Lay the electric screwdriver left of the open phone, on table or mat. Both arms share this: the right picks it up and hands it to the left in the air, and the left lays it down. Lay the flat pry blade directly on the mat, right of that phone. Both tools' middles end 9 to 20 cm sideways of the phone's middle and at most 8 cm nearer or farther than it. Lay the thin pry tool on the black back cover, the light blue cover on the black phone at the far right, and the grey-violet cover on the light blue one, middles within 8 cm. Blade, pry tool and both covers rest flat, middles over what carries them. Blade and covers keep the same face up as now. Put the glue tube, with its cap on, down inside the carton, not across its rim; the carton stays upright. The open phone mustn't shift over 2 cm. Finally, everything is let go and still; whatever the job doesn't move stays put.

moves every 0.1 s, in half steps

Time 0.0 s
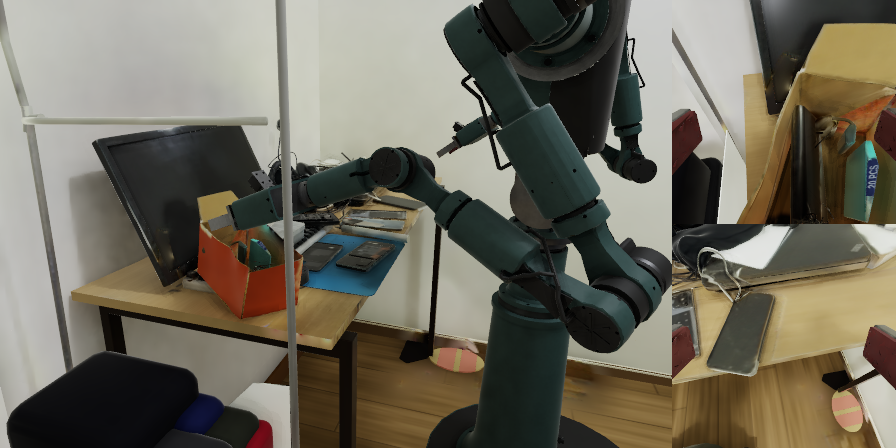C517 R578556602430560539550503586086e683556557 L459555431419537546551503586086e574560364

R491504484492490490500
R481514467485480481500 L501496502
R467516445477464467489e394508667 L499496503
R457520428470452455489e348492691
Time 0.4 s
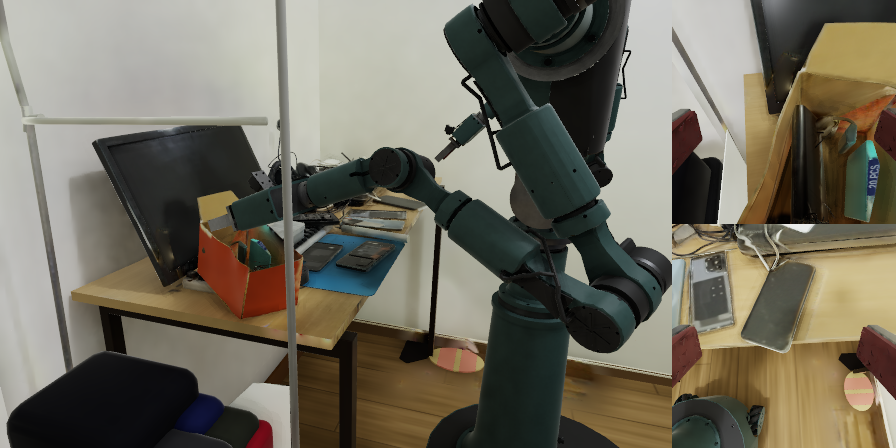C517 R573559592438577514532508595078e667557578 L459555431419537546551503586086e574560364

R457516430471448452488
R455516424467450454491
R456514421468452456489e355464551
R457516419468452456491e372456533
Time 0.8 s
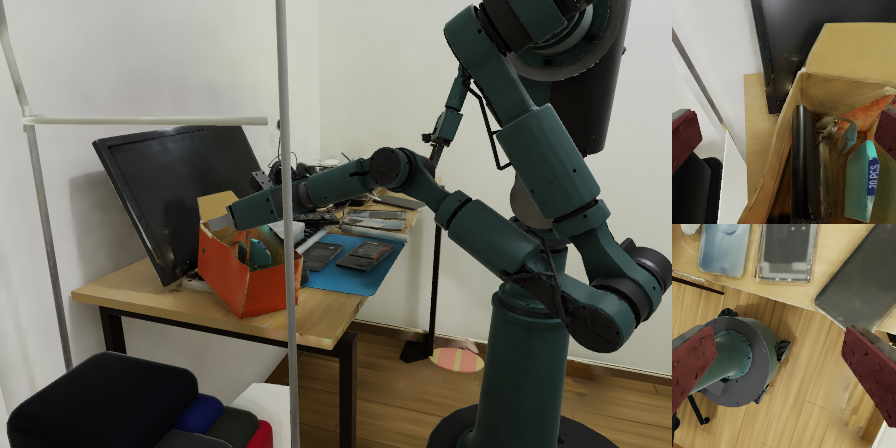C517 R563564575472593475500526597062e634552595 L459555431419537546551503586086e574560364

R451520413490490478493
R443522401513526499495
R444524392519530505493
R445524389520532507494
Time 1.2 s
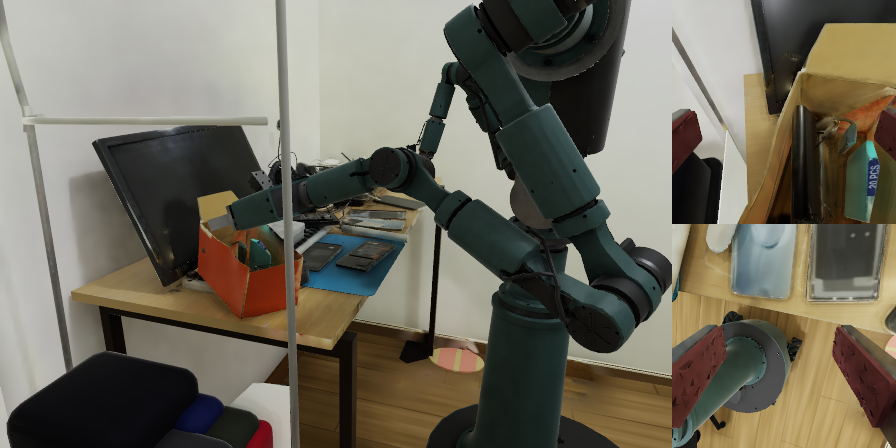C517 R551568555472595487517518597053e618552585 L459555431419537546551504586086e574560364

R448524390520532507494
R448524390519532505495
R448522390519534505494
R448522387520532507495
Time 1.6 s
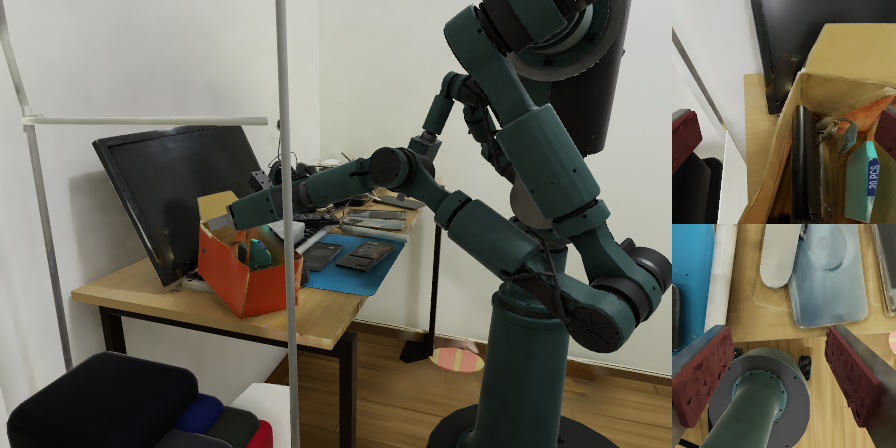C517 R539574532467594510542505591045e607552564 L459555431419537546551504586086e574560364

R457538407516524505495
R465554430511518503500e490494421
R479552462505510502500e505502456
R491544480
